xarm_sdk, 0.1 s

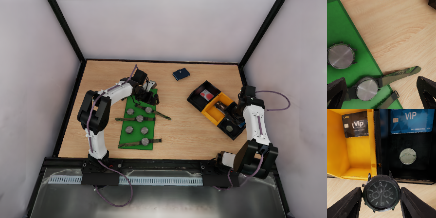R 244 -356 138, 28 0 -96, -72 -66 -22, 47. L 364 64 85, 17 -50 -85, -50 -79 36, 87. Camera -203 19 972, 50 -2 -87, 1 -100 3
right.set_servo_cartesian([243.7, -356.5, 137.8, -167.3, -10.5, -50.0])
right.set_gripper_position(430)
left.set_servo_cartesian([363.8, 64.4, 85.1, 157.2, -22.6, -23.4])
left.set_gripper_position(791)

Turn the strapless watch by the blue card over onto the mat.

right.set_servo_cartesian([273.9, -273.4, 165.1, -146.4, 0.4, -56.3])
right.set_gripper_position(337)
left.set_servo_cartesian([368.8, 32.5, 137.4, 137.5, -35.8, -13.3])
left.set_gripper_position(800)
